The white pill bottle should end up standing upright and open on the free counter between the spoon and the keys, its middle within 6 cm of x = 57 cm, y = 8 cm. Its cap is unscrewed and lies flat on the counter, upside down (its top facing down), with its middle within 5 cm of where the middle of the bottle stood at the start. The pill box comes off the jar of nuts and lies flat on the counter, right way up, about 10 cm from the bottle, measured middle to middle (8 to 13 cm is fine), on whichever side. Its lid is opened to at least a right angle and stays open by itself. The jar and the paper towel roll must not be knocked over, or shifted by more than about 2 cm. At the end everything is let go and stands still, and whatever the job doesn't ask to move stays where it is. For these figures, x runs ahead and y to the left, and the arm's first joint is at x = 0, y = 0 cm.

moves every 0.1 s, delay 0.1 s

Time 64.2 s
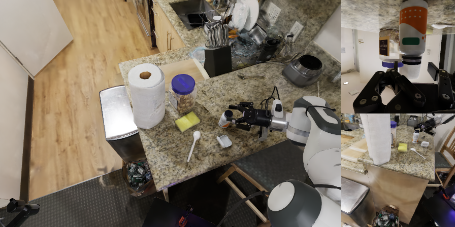C558 R565671361408521533467501406067e573599248

R504502502
R502502501
R501502500
hold
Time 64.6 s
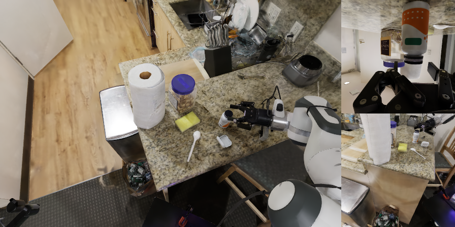C558 R566671362408521533466501406067e573600248

hold
hold
hold
hold
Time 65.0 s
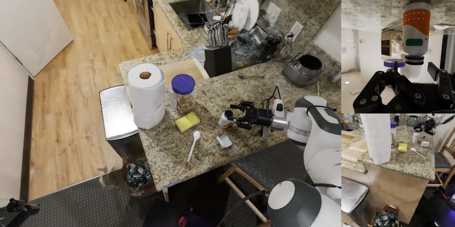C558 R566671362408521533466501406067e573600249

hold
hold
hold
hold
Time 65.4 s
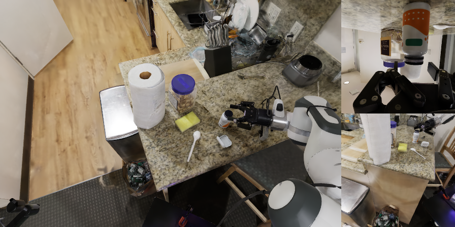C558 R566671362408521533467501406067e573601249

hold
hold
hold
R500500500500500500460
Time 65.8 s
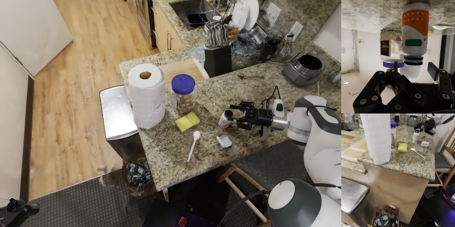C558 R566671362408521532467500406067e573601249

R500500500500500501460
R500500500500500501460
R500500500500500500460
R500500501500500500460
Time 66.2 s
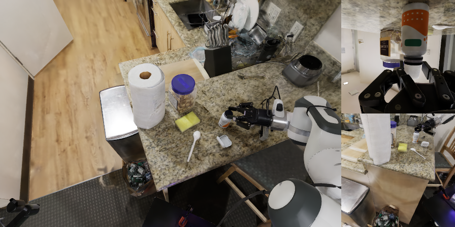C558 R566671362408521532467500406041e574601249

R500500501500500500463
R500500501500500500463
R500500500500500500463
hold
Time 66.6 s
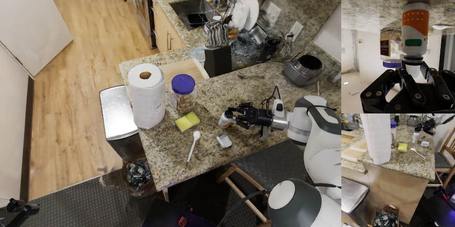C558 R566671362408521532467500406037e574601249

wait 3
R500496500
R500492500
R500488500
R500485500
R499488500
R498491499
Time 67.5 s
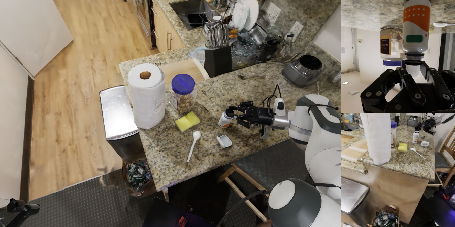C558 R566669362407521532468500405037e574601249

R498494498
R497495498
R497495498
R497495498
R497495498
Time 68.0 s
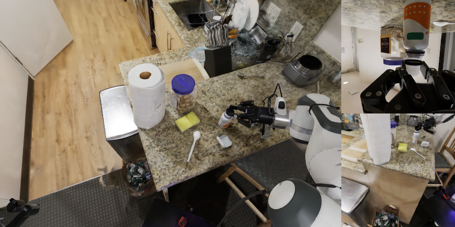C558 R566668362407521532468500405037e573600249

R497496498
R498498498
R498500498
R499502498
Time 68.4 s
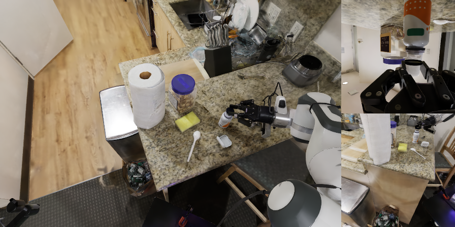C558 R566667362408521532468500405037e573600248

R500502499
hold
hold
hold
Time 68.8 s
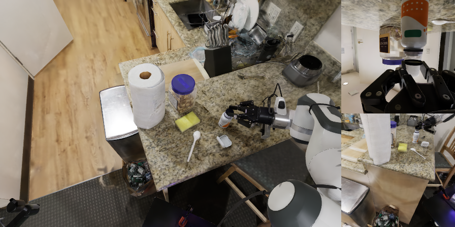C558 R566668361407521532468499405037e573599248

R500499502
R500499502
R500499502
hold
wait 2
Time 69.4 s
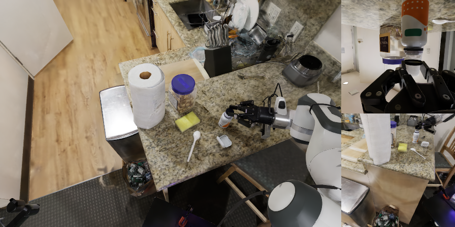C558 R566667362407521532467500405037e572599248

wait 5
R494493497497497493490
R488485494495495485490
R482479491493493478490
R478476489491492473490
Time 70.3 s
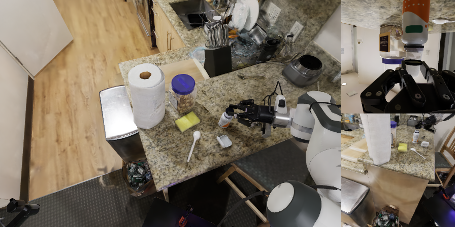C558 R565665362408525530469502405037e570597247

R476478487490492471490
R477482485490492470490
R478490484490493471490
R479496484491493471490
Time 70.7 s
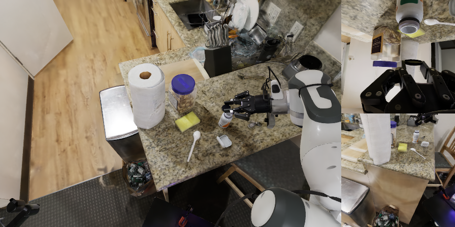C558 R556656359418553519479503402037e557588244

R480502484492494471490
R480505484493494471490
R480506483494494471490
R480506483494494471490
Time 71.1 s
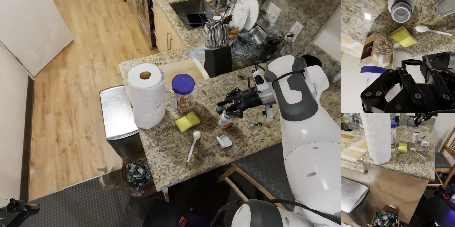C558 R549656356432572511486502401037e548583240

R479505483495494471490
R479504483496495471490
R479503483497495471490
R480502483498495471490
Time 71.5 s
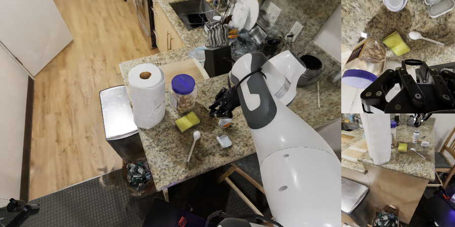C558 R540657351456590503496501400037e536580234

R480501483499495471490
R480501484499495471490
R480501485500495471490
R479501486501495471490
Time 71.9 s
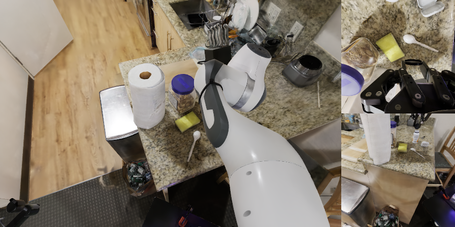C558 R531658347481598499504500400037e527577228

R478504486502495471490
R478507486503495471490
R477512486504495471490
R477515487505495471490
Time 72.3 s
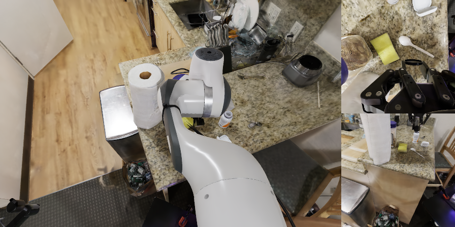C558 R523660343505600499511499401037e520577223

R476518488506495471490
R476519489507494472490
R476520491508494473490
R477520492508494473490
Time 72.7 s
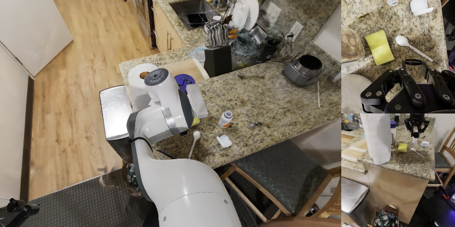C558 R513669337536593505519497402037e514577219

R478520494509494473490
R477520497510494474490
R477519500510494475490
R478517501510494476490
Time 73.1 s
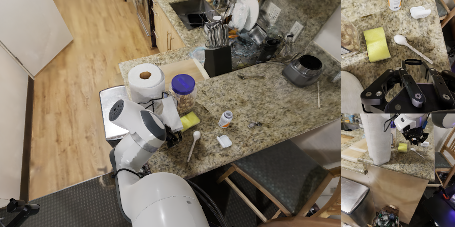C558 R507676333557581513526497404037e512578220

R478517503510494477490
R477518505511494479490
R477523508511495482490
R478527510510496486490
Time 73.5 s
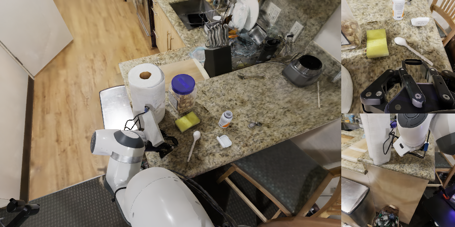C558 R503682329575561525534496406037e516579230

R481527511508498490490
R484523513507499493490
R488518515506501496490
R490511517506502498490
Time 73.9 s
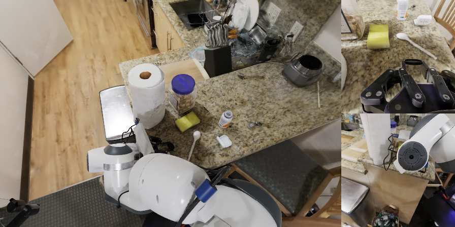C558 R499691327581550532539495408037e521584246

R492507518506502499490
R493504518506502500490
R493500517505502500490
R494500517505502500490
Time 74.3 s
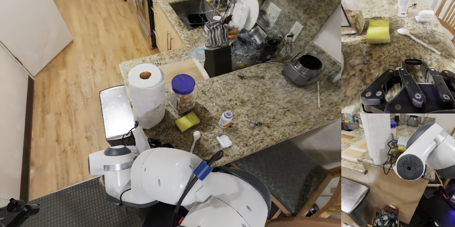C558 R498696327581548532539495408037e521587253

R493500517505502500490
R494501517506502501490
R493500516506502501490
R493500516505502501490
